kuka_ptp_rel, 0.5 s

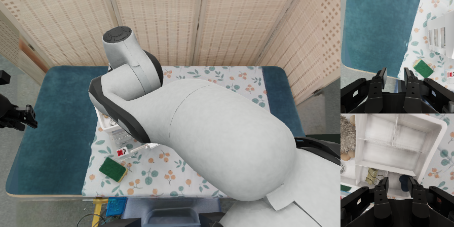R joints 46 13 -14 -110 3 123 -50, 508 80 246, 0 0 -100, 58 -81 0, 36. L joints 30 -24 -6 -135 -3 111 -30, 390 415 356, 0 0 -100, 17 -99 0, 32. Camera 151 -25 872, 43 -1 -90, -6 -100 -1

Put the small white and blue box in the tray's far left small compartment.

R: PTP_REL {A1 2.26, A2 -5.91, A3 2.05, A4 -4.39, A5 -2.17, A6 -0.99, A7 8.85}
R: GRIP(4.2)
L: GRIP(31.9)
